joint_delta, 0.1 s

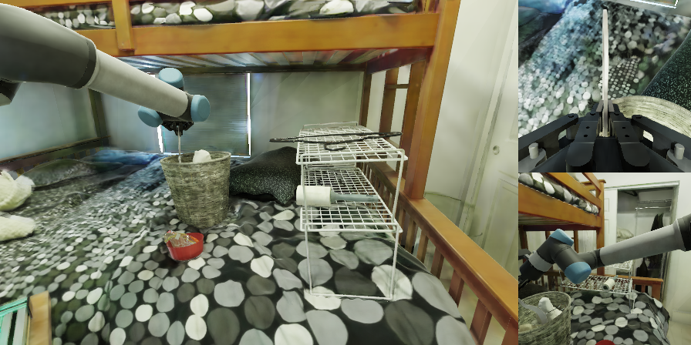R joints -152 -56 75 -146 -63 -28, 611 603 344, 27 65 -71, 91 -41 -3, 4. Camera 218 -463 514, 57 76 -30, 80 -60 0

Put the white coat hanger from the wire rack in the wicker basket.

R500502499501500500497
